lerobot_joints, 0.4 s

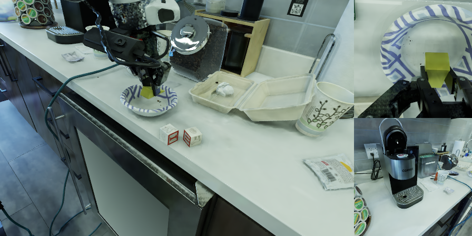R joints -32 17 0 -120 16 149 -50, 545 -326 55, 24 0 -97, -7 100 -1, 29. Camera 218 -685 302, 64 52 -57, 67 -74 7
{"j1.pos": -32.2, "j2.pos": 17.2, "j3.pos": -0.2, "j4.pos": -119.8, "j5.pos": 16.2, "j6.pos": 149.4, "j7.pos": -50.4, "grip.pos": 33}

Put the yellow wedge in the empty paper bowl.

{"j1.pos": -31.6, "j2.pos": 16.7, "j3.pos": 0.4, "j4.pos": -124.4, "j5.pos": 18.9, "j6.pos": 154.1, "j7.pos": -49.3, "grip.pos": 1}
